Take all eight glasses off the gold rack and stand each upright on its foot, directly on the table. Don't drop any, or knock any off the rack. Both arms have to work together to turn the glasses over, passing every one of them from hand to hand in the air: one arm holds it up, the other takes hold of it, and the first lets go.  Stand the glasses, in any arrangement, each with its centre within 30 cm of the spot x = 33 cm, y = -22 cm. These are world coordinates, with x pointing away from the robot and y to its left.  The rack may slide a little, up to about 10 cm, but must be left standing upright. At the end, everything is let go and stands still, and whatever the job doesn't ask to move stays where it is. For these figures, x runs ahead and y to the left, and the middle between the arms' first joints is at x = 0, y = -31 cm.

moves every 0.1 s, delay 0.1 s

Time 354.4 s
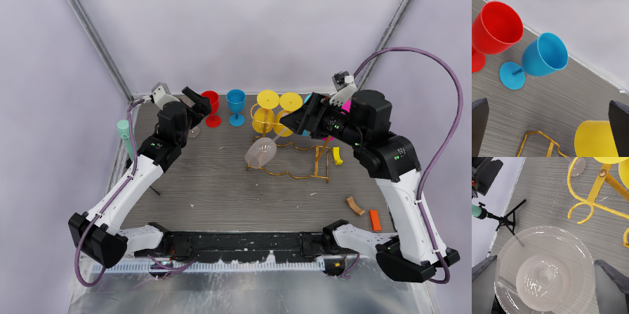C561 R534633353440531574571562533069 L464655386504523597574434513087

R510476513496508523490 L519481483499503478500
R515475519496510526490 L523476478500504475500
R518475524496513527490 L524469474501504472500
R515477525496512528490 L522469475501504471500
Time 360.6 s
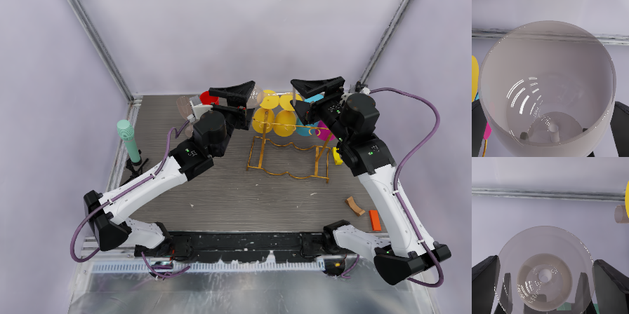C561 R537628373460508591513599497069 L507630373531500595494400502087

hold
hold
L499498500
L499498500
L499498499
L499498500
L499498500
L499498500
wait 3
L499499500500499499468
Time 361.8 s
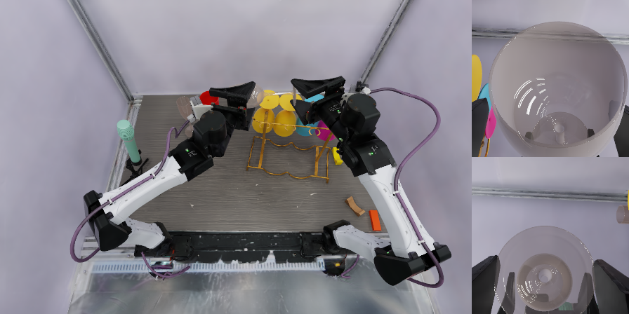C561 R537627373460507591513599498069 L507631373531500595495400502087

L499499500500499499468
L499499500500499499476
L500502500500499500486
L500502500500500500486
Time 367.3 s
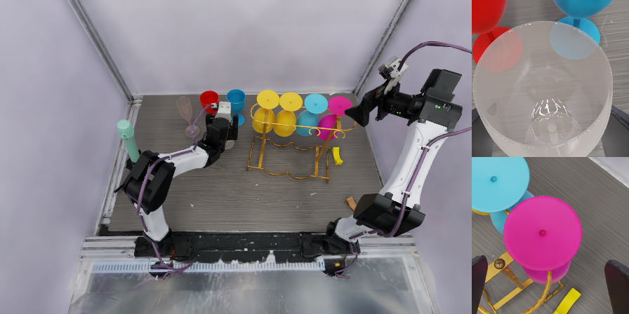C561 R586645378442537572575491565087 L483708406509535593599502489070

R500502496500496501500 L507493517507500498490
R498501496499497502500 L507493515506500498490
R498500495499498503500 L507492514506500497490
R497500495499498504500 L507495513505500497490
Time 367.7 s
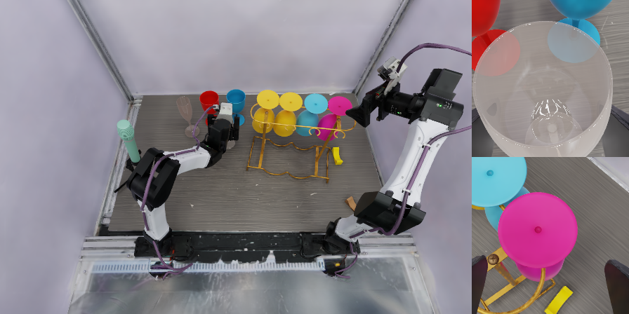C561 R587646378441538572573488567087 L484711408510533594599503489070

R497500495498498504500 L506498513505500497490
R497500496499498504500 L505499512504500498490
R497500497499498503500 L505498511504500498490
R497499499500498503500 L504498510504500498490
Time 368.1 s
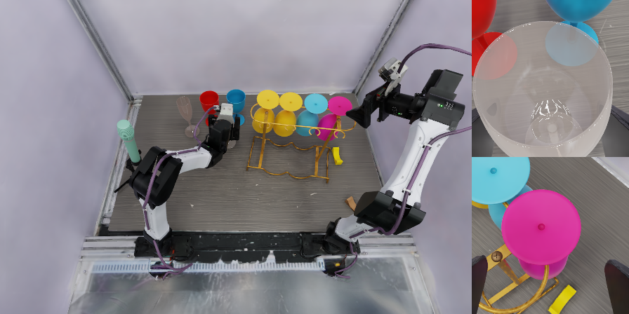C561 R587646377440538571573490567087 L484712409510532594599502489070

L504497509504500498490
L503497509503500498490
L503498508503500498490
L503498507
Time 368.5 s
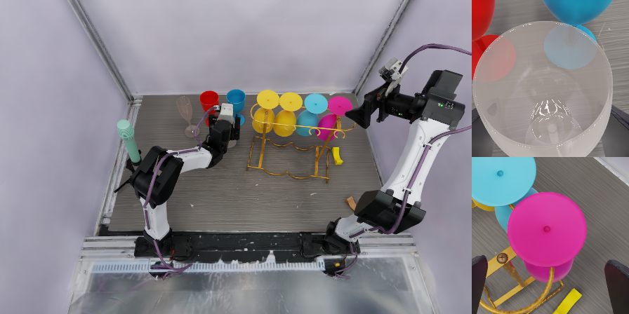C561 R586646377438537570572492568087 L485712409510531595599502489070

L502498507
L502499507
L502499506
L501497505
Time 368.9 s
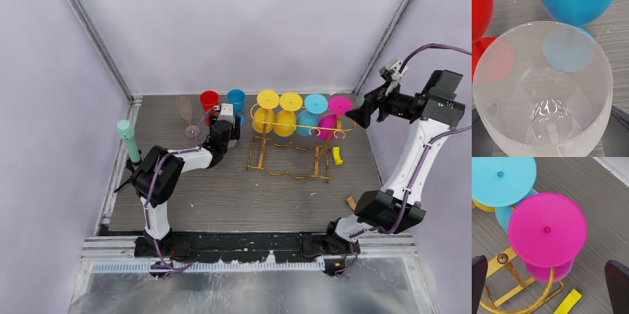C561 R586646377438536570572492569087 L485712410510529595599501489070

L501497504
L500497504
L501497503
L501497502
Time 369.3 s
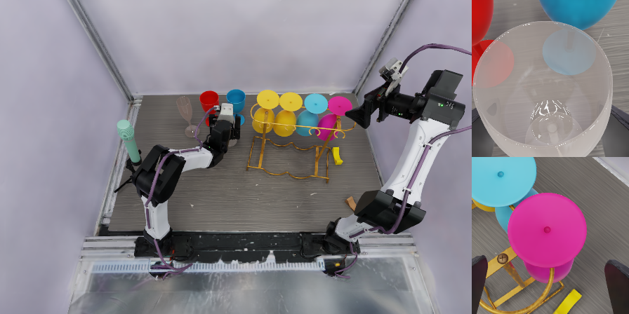C561 R586646377438536570572492569087 L485712411510529595599501489070

L501497500
L501498500
hold
hold
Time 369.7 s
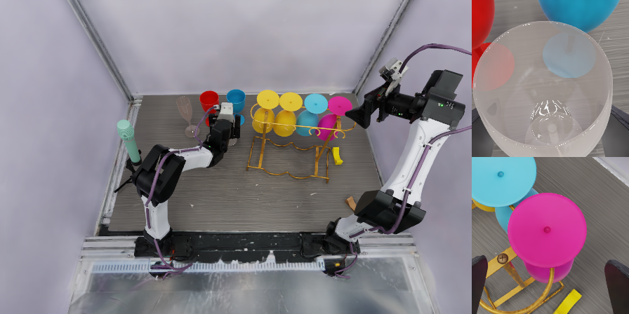C561 R586646377438536570572492569087 L485712411510528595599501489070

R501501504501501498500 L500501499
R501502507501502498500 L500502499
R498507512501502497500 L500503499
R495512514500503497500 L500504499
R490519514498502498500 L500504499
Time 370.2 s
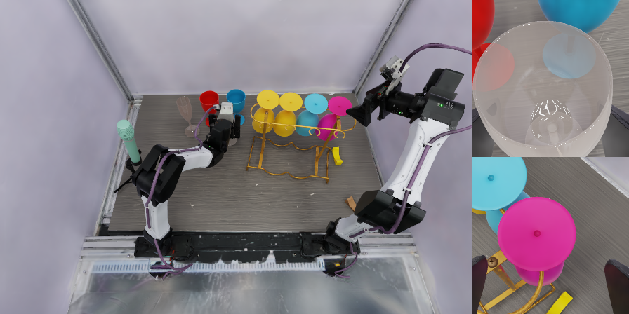C561 R587646379439536571573488568087 L485711411510528595599501489070

R487519513498502498500 L500504499
R488516511499502498500 L500504499499500501518
R488514510500502498500 L500504499500500501518
R492509506500503498500 L500504499500500501516
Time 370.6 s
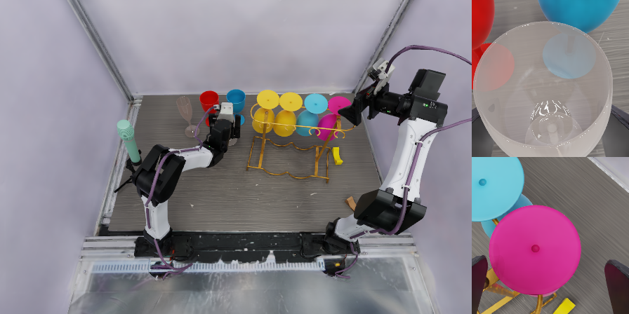C561 R583651384439537570572489569087 L485711411510528595599501489077

R493508505500503499500 L500504499
R494507504 L500505498
R494507503 L500504498
R493508502 L500504498
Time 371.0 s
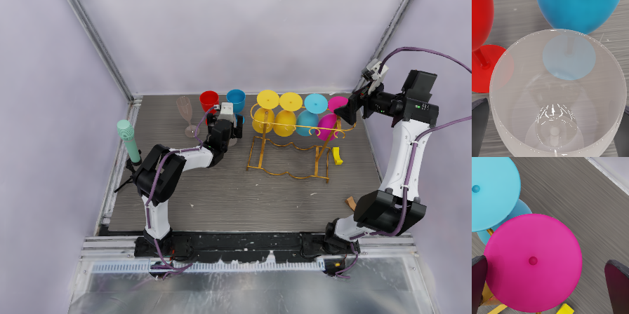C561 R581654386440537571572488568087 L485712412510527596599501489086

R493508502 L500504498
R492510502 L500504498
R494509501 L500503498
R494510500497501499500 L500503498
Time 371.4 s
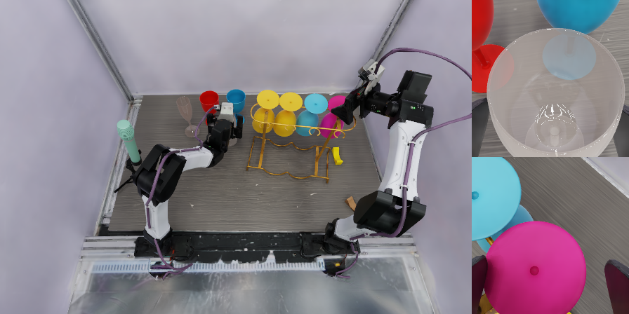C561 R580654387440537571572488568087 L485712412510527596599501489086

R495511499496501500500 L500503498
R496511498496501500500 L500503498
R496511498496501500500 L500502498
R497511498496501500500 L499502499
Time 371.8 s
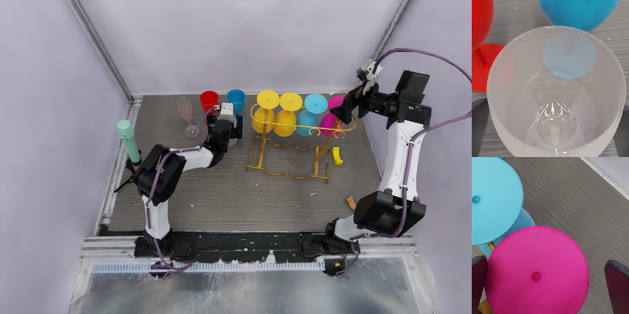C561 R579655388439536571572487568087 L485712411510528595599501489086

R497511498496501500500
R497511498496501500500
R497511498496501500500
R497510498497501500500
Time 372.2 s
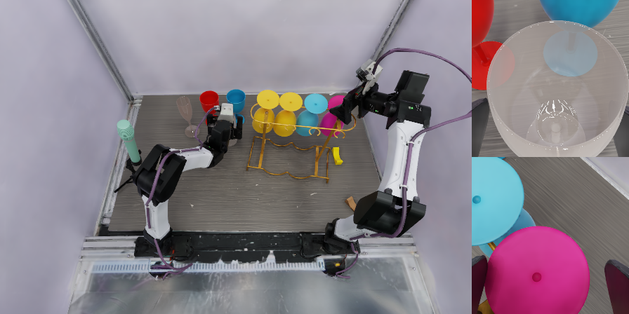C561 R579655388439537571572487568087 L485713411510528595599501489086

R499509498497502499500
R499509498497502499500
R500509498496501500500
R500509499496501500500
